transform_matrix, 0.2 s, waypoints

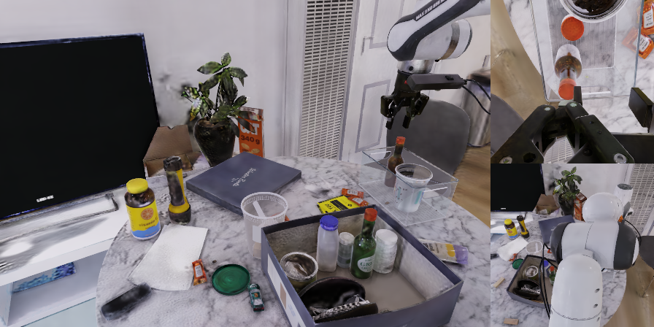R 626 -393 231, 9 -3 -100, 57 82 2, 52. Camera 261 595 596, 65 -61 -45, -70 -72 -3
matrix: -0.819 0.568 0.088 0.626 0.567 0.823 -0.031 -0.393 -0.090 0.025 -0.996 0.231; gripper: 0.052

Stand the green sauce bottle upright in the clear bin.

matrix: -0.779 0.624 0.064 0.590 0.622 0.781 -0.053 -0.307 -0.083 -0.001 -0.997 0.235
